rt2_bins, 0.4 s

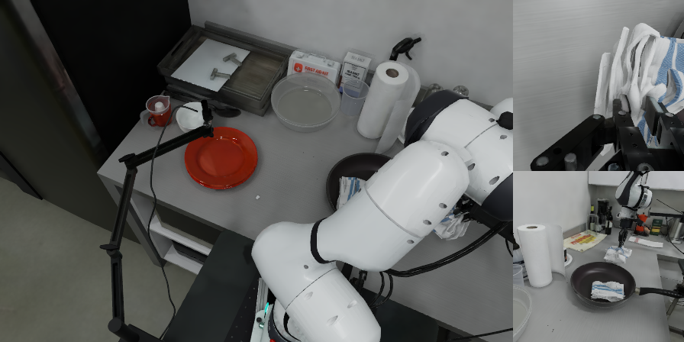R 499 -332 138, 4 25 -97, 15 95 26, 21. Camera -210 11 1162, 50 21 -84, 40 -92 0

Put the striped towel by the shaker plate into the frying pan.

0 135 158 130 128 128 146 255
